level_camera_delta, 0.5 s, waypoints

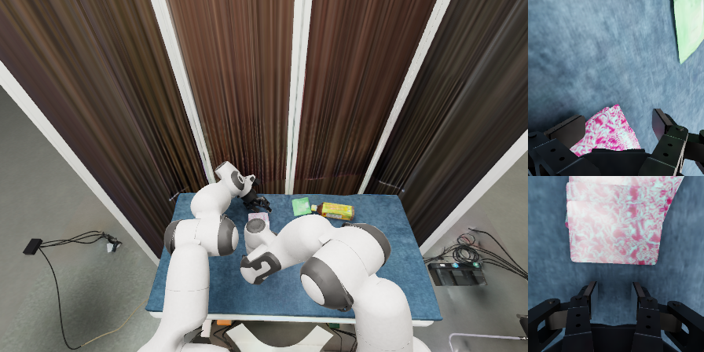R -47 1144 466, 0 100 -4, 100 0 -2, 36. L -24 1139 746, 58 77 -25, 71 -63 -30, 70. Camera 1162, -2 76 65, 100 2 0

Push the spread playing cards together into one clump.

R499511502500500500500 L500499503500500500501
